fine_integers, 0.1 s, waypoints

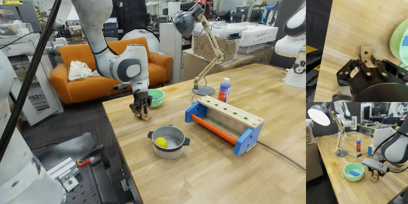R 447 259 14, 0 0 -100, 96 29 0, 40. Camera 160 -330 457, 45 75 -49, 84 -54 -5
44693,25898,1409,-18719,-25212,-33,4008

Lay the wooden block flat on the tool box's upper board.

44693,25898,3409,-18741,-25249,-28,99
